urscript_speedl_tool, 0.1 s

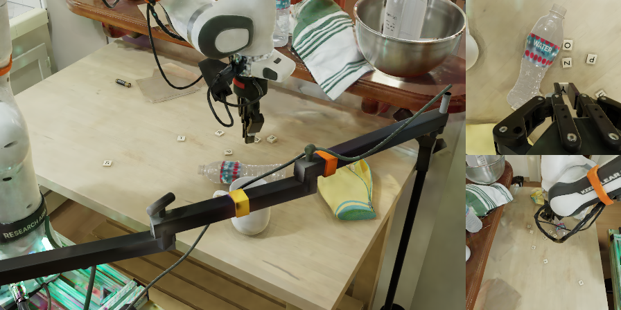R 33 716 1027, -1 100 -1, -25 1 97, 17. Camera 811, 0 60 80, 100 0 0

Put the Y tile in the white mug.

speedl(in_tool([0.020, -0.094, -0.039, 0.00, 0.00, 0.00]), a=5)
rq_move(255)
